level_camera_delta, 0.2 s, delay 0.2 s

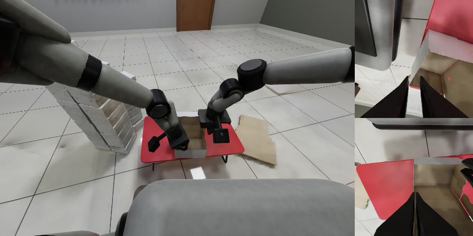R 126 386 305, 0 100 0, -100 0 -2, 2. L 28 434 267, 37 93 -4, -27 15 95, 18. Base. Camera 542, 0 71 70, 100 0 0

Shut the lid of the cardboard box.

R491476501499499501498 L494496500495488498501
